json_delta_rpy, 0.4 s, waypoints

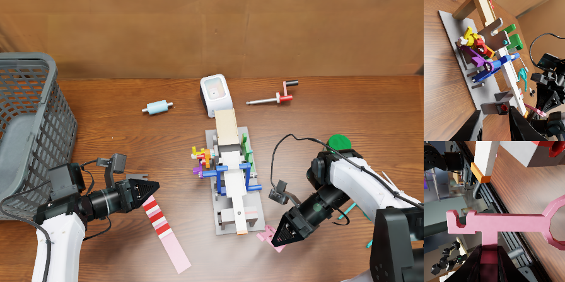R 144 -115 142, -49 69 -53, 27 -46 -84, 14. L 265 184 196, 44 -80 -40, -25 -54 80, 24. Camera 20 36 866, 48 0 -88, -2 -100 -1

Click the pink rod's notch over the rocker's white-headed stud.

{"right": {"position": {"x": 36.6, "y": -1.0, "z": 0.0}, "rotation": {"roll": -3.3, "pitch": 15.8, "yaw": -18.1}, "grip": 0.00}, "left": {"position": {"x": -0.1, "y": -0.3, "z": -0.1}, "grip": 0.25}}
